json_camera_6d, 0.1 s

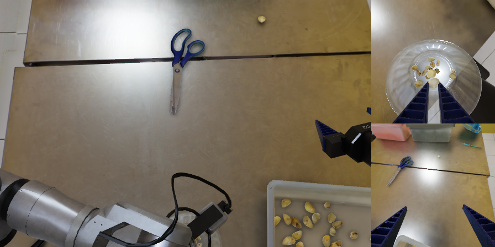R 289 -12 701, -25 -45 86, 96 -22 17, 103. L 0 254 776, 18 23 96, 65 70 -29, 18. Camera 864, 2 -40 -92
{"right": {"position": [0.289, -0.012, 0.701], "rotation": [-0.117, -0.866, -0.485, 0.960, -0.223, 0.167], "gripper": 0.103}, "left": {"position": [0.000, 0.254, 0.776], "rotation": [0.736, -0.676, 0.022, 0.652, 0.701, -0.288], "gripper": 0.018}}

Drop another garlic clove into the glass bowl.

{"right": {"position": [0.289, -0.012, 0.701], "rotation": [-0.117, -0.866, -0.485, 0.960, -0.223, 0.167], "gripper": 0.103}, "left": {"position": [-0.001, 0.256, 0.782], "rotation": [0.735, -0.677, 0.020, 0.653, 0.700, -0.289], "gripper": 0.031}}
